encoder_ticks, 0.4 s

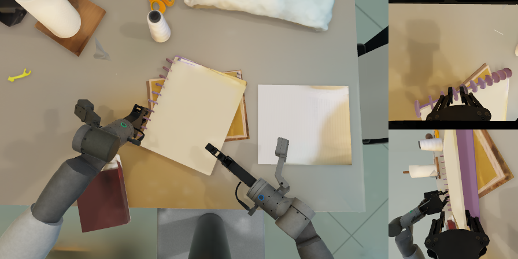R joints -29 18 -18 -107 89 27 1, 315 -11 57, 62 73 -30, -19 -23 -95, 45. L joints -13 40 33 -106 -130 -13 70, 411 182 21, 36 -16 -92, 85 -36 39, 17. Camera 295 -4 861, 9 5 -99, 0 -100 -5
1720,2258,1842,830,3059,2353,2059,45,1902,2499,2421,841,571,1899,2845,17

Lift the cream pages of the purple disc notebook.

1726,2252,1834,844,3049,2348,2091,45,1902,2499,2421,841,571,1899,2845,16
